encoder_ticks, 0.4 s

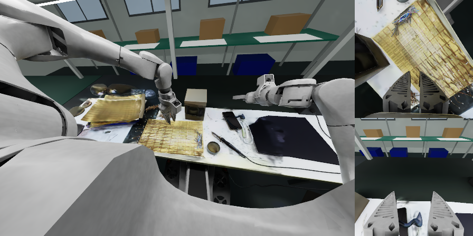R joints -64 -39 2 -126 89 -67 -56, 459 -275 132, 76 1 -65, 2 -100 0, 119. L joints -46 49 137 -121 -16 22 -57, 283 188 56, 0 0 -100, -79 61 0, 30. Base. Head 11 49. Camera -123 37 569, 64 17 -75, 16 -98 -9
1322,1606,2075,616,3058,1285,1408,119,1520,2611,3602,676,1863,2298,1401,30,0,0,2048,2172,2610

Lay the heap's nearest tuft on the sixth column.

1322,1606,2075,616,3058,1285,1408,120,1535,2663,3591,791,1776,2399,1400,31,0,0,2048,2172,2608
